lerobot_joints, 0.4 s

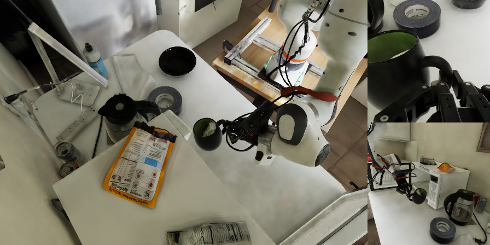R joints 23 15 -3 -139 -53 113 -22, 406 -31 137, -6 -80 -60, -99 12 -7, 13. Camera 812 92 922, -35 -29 -89, -64 77 0
{"j1.pos": 22.8, "j2.pos": 15.5, "j3.pos": -2.7, "j4.pos": -138.7, "j5.pos": -52.7, "j6.pos": 113.3, "j7.pos": -21.5, "grip.pos": 15}

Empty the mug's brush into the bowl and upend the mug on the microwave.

{"j1.pos": 12.9, "j2.pos": 5.6, "j3.pos": -8.6, "j4.pos": -143.9, "j5.pos": -47.2, "j6.pos": 124.6, "j7.pos": -37.0, "grip.pos": 0}
